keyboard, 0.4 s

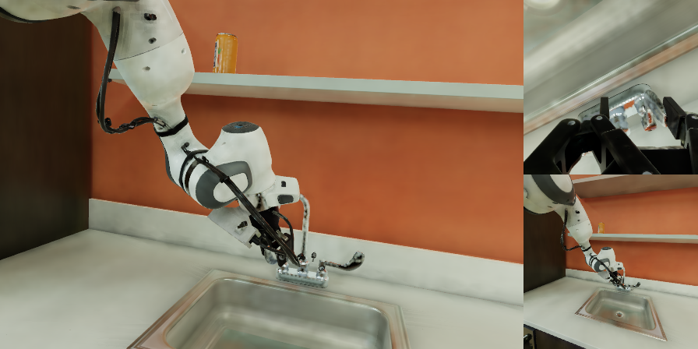R 51 311 793, 26 88 39, -67 -12 74, 50. Camera 402, 1 15 99, 100 -7 0

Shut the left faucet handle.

> a33 r1 w36 i1 e4 j1 x1
